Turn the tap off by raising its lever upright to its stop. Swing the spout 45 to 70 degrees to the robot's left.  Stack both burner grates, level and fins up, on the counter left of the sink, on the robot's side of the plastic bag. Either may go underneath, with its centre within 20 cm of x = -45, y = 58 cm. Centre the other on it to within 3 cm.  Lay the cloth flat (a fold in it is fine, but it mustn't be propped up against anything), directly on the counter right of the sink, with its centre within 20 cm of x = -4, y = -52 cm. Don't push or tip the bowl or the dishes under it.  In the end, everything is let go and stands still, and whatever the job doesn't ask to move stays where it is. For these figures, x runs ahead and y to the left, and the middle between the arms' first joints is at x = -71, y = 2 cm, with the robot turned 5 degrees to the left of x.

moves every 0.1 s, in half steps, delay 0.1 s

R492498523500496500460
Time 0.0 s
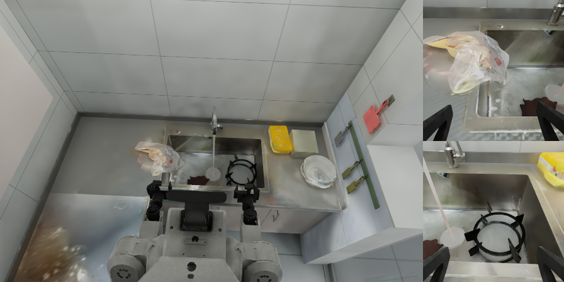C558 R555838388502534594600500498089e544830229 L437839393506535594600499495089e434830234

R487492547502492501460
R484486568504490500460
R481478575506488501460
R480482572504488500461 Le484500501
R481486570503488499476 Le482500501
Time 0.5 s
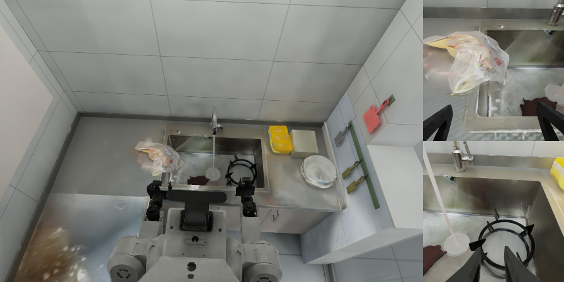C558 R551838400495534594600500506013e548835241 L437839393505535594600498495089e434830234

R481484570504488500500 L517484510497506501466
R481484570504488502500 L535468520495510502466
R481484570504490502500 L547450531496514500479
R481484570504490500500 L545438536497514501500
R478486571504488500500 L544444534497514503500
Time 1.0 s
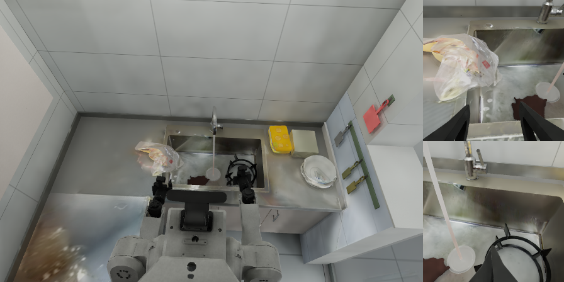C558 R545837416485533593599500516000e552838258 L444835396512540591599498488052e431832240

R479488570504488502500 L548448533497514503500
R481486570504490502500 L548450533497514503500
R478486571504490502500 L545448536497514503500
R476488570504488502500 L547450537499514502500
R478490571504488502500 L549450538500512500500
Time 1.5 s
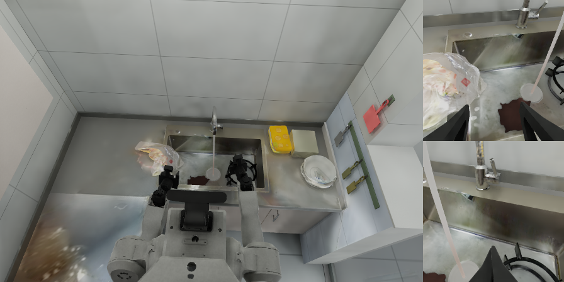C558 R540837431476532592597500525000e555839274 L455825403521544587597499477053e428836254

R481492570504490500500 L550458539500510500500
R476492570504490500500 L552460540502510501500e492508574
R474492570504488502500 L551464541504510500500e492506569
R475492568504488502500 L549466542506510501500
R479492570504490502500 L548470544507508499500
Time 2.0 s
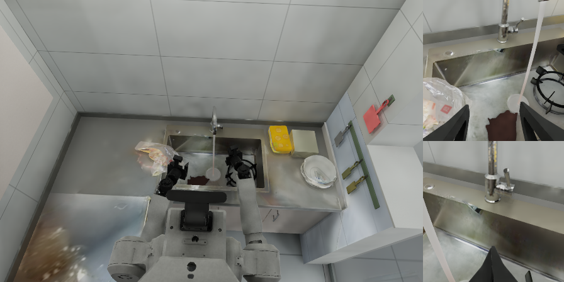C558 R532838448465530589593500537000e557837293 L469814412531543585594499467053e428839272

R477494569504490502500 L550472543508506497500
R474496570504490502500 L555476543509506495500
R474496570504490502500 L556476546511506496500
R472494569503490503500 L555480548513504495500e512498550
R471492568503488503500 L552480549513504495500
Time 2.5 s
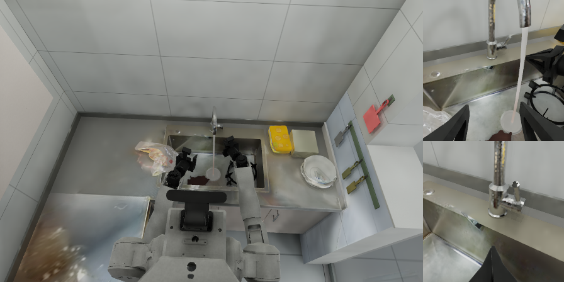C558 R527840463457529586589499545000e557833308 L480809421536538585592499462053e432839283

R472492569504488502500 L552486549513504495500
R473492571504490502500 L552484549514504493500
R482490573503494503500 L555486548514502493500
R483488574503496503500 L556486546512502492500
R491482575 L554488549511502494500
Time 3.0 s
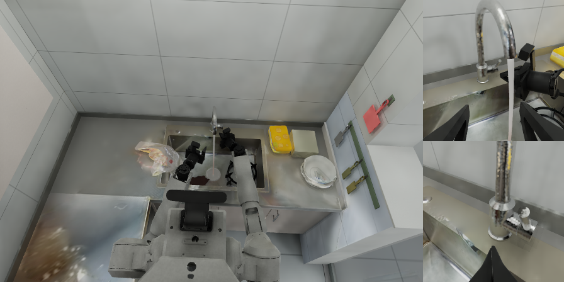C558 R520842480449528581584500554000e554824327 L495806434541524588591500458053e437838294

R496480575 L550488554511502494500
R501468569 L544492558509502495500
R501460560 L541496559506502496500
R500466538 L525494536e501490540
R499470530 L520496533e496490538
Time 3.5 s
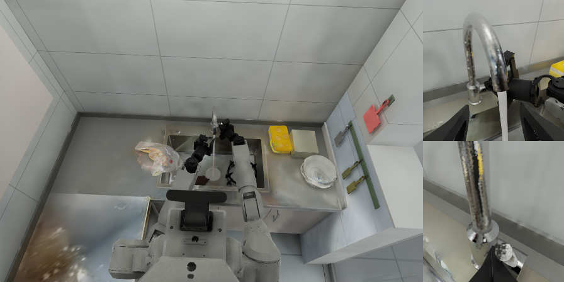C558 R519840494447528580584501555000e551814342 L505805446543516589590499457053e444836304

R500476529 L516498536
R503484528 L515508540
R503480521 L509502528503498499500
R502484514 L510496520
R501486512 L509500519e489492524
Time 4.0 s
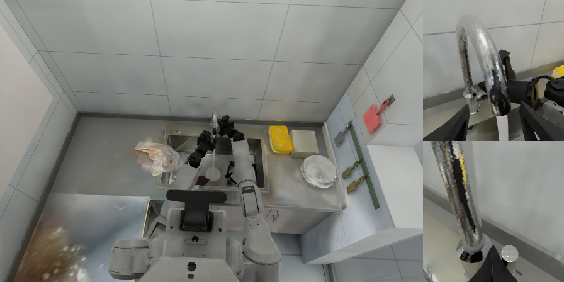C558 R519838499447528580584501555000e549809347 L509806454544515589590500456053e445834311

R500486513 L509504519e486492525
R503486512 L505498518
R503486512 L496500518
R502488510 L499504517
R501486512 L503502517
